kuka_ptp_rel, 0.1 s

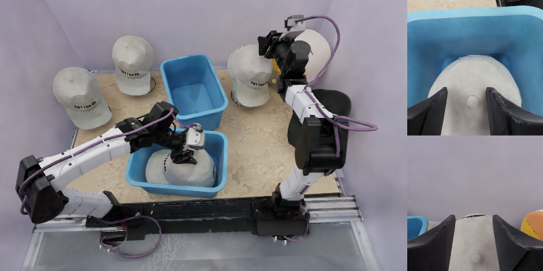R joints -2 95 72 32 -14 10, 537 -275 357, 97 21 15, 22 -97 -13, 46. L joints -49 76 60 -33 37 38, 156 -5 194, -12 -79 -60, -98 18 -4, 46. Camera -171 -28 893, 50 -1 -87, -4 -100 -1

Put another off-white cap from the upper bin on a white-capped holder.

L: PTP_REL {A1 0.04, A2 -0.09, A3 -0.03, A4 0.05, A5 0.05, A6 0.01}
L: GRIP(46.1)
